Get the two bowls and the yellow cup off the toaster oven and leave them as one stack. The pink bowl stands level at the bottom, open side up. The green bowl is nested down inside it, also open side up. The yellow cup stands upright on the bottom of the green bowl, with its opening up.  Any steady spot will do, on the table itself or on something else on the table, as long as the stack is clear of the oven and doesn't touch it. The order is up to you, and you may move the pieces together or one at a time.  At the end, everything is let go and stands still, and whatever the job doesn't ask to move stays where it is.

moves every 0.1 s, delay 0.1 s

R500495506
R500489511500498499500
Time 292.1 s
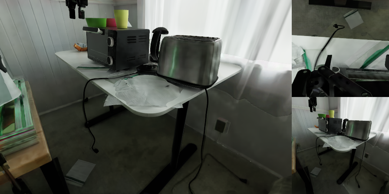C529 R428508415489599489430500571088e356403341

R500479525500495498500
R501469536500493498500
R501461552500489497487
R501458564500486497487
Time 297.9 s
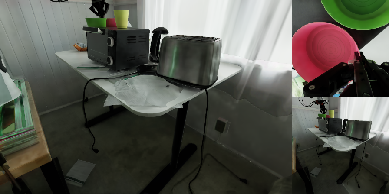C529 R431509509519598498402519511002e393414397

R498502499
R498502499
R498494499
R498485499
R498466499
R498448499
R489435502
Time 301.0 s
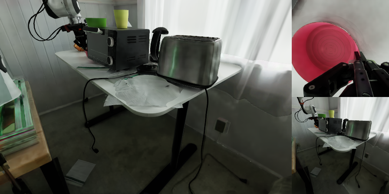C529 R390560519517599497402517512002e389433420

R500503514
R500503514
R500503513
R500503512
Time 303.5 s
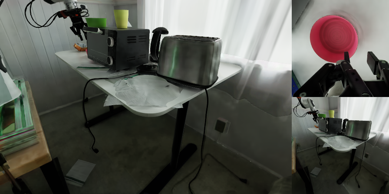C529 R389535525520598499403520513036e385426414

R514412468498498502500
R517417462498498502500
R519421456498497503500
R523436445498497503500
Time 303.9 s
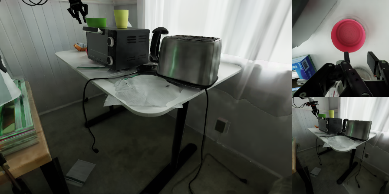C529 R394509519521598499403521514036e384416403

R527450435499497502500
R531474424499497502500
R534492417499497501500
R530510422499497501500
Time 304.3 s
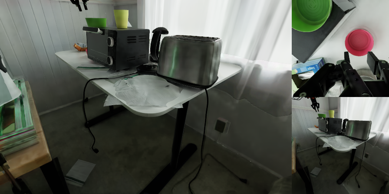C529 R404493505520598497403520513036e382408389

R526520431501497501500
R516523449502497501500
R509522463502497501500
R502515476503497502500
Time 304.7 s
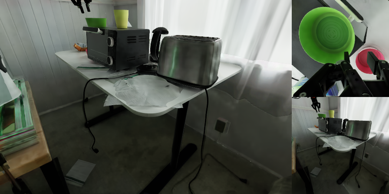C529 R412498489520598495403520513036e379403378

R499508485503497502500
R498503490503497502500
R499500492503498501500
R499499493503498501500
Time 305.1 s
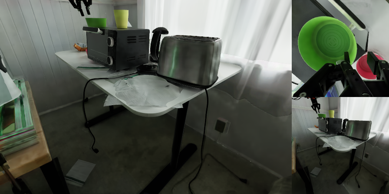C529 R413501486520598495403520513036e378402375

R499500493503498502500
R499500493502498501500
R499500494
R499500497
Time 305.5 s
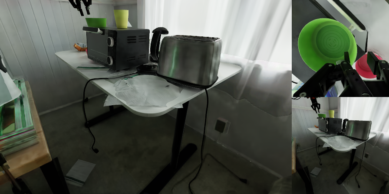C529 R413501484519598498402519512036e377402373

hold
R499501501
R499501502
R500501502
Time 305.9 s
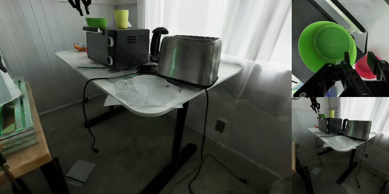C529 R412500483519598498402519511036e376401372

R500500502
R500500502
R500500502
R500500502
R500500502
R500500502
R500500502
R500500502
R500500502
R500500502
R500501502
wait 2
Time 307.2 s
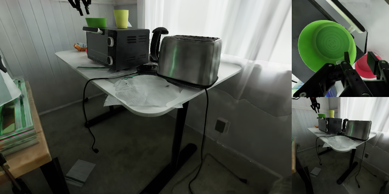C529 R412500484519598498402519511036e376401372

hold
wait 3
R501504499
R502509498
R504516498
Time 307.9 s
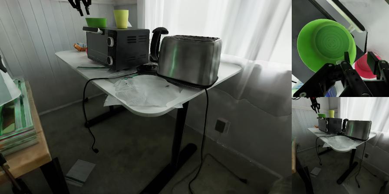C529 R412501484519598498402519511036e377401373

R505522498
R506522498
R506520498
R505513498501500498488
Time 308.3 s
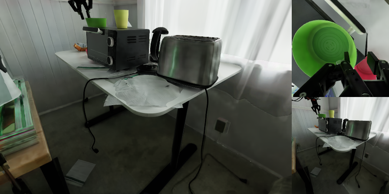C529 R413506484517598497402517511036e378402375

R504507498501500498488
R504503498501500498477
R504502498501500498486
R504502498501500497478
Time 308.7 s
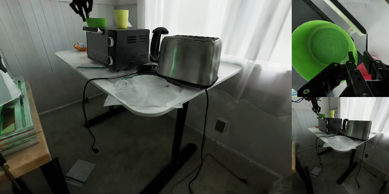C529 R413508484516599497402517511018e379402376

R504502498501500497488
R504502497501500498490
R502502497
R501502496
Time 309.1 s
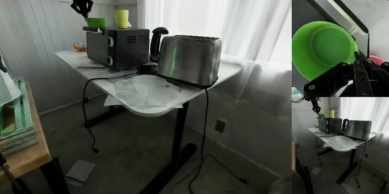C529 R414508485518598497402518510002e379402376

R501502496
R501502496
R501502496
R500502497
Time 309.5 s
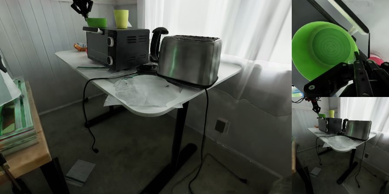C529 R414508484518598498402518511002e379402375

R500502497
R499501498
R499501498
R499501498
R499501499
R499493499
R498485500
R493472509
R487459518
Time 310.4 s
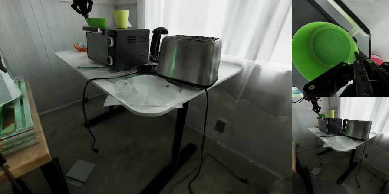C529 R414508484519598498402519511002e378402375

R473460539
R461467557
R452481573
R451493584
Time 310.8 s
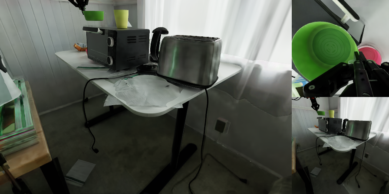C529 R408499492520598500403520511002e378403378

R455513585497500501498
R459528584497501502498
R469551568497501502498
R478567553497501502498
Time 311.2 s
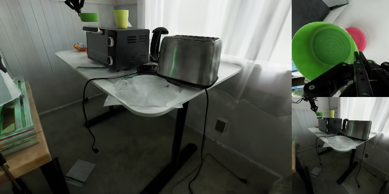C529 R393503513520598500403520510002e382411395

R489577536498501501498
R495580526
R499571520
R499562515
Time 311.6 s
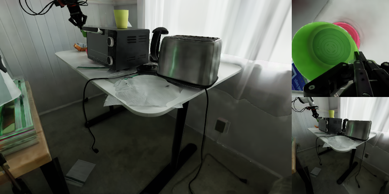C529 R390528520519598497402519510002e386421409

R499543512
R498529511
R498512511
R499501511
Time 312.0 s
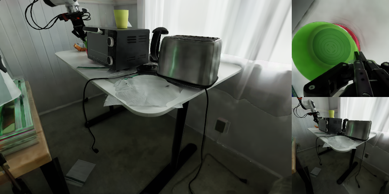C529 R390545521518598497402518510002e387428415

R499495510
R500494510
R500494510
R500494510
R500494509
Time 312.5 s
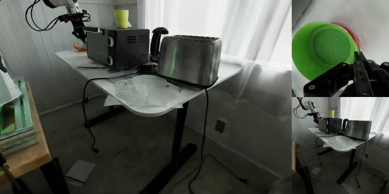C529 R389545522518598497402518510002e387428416

R500496507
R500499504
hold
R501502500
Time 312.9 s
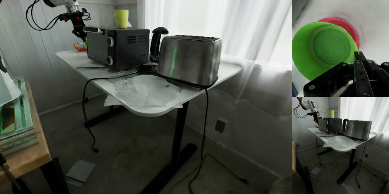C529 R389544524519598499402519511002e387428416

R501502499
hold
hold
hold
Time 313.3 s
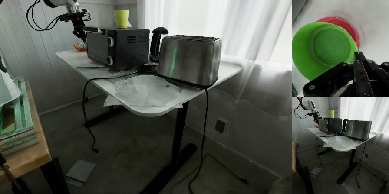C529 R389544524519598499402519511002e387429417

R500499498
hold
hold
hold
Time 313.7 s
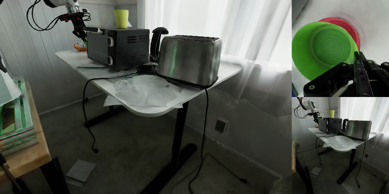C529 R390544524519598498402519511002e387429417

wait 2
R499504500
R499509500
R499518500
R499525500
R500527502
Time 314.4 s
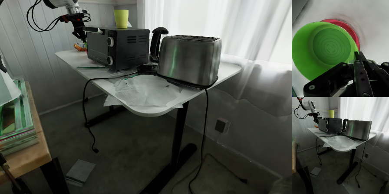C529 R389547523519598497402519510002e387430417

R500526504
R500520506
R500515507
R500509507503500501498
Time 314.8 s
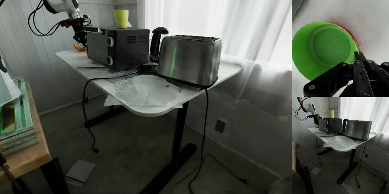C529 R389553522519598495402520510002e387433419

R500505508503500501498
R500503508503500501498
R500503507503500501498
R500503506
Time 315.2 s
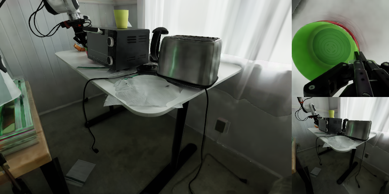C529 R389554522519598495402520510002e387433420

R500503506
R499503505
R499502503
R499501501
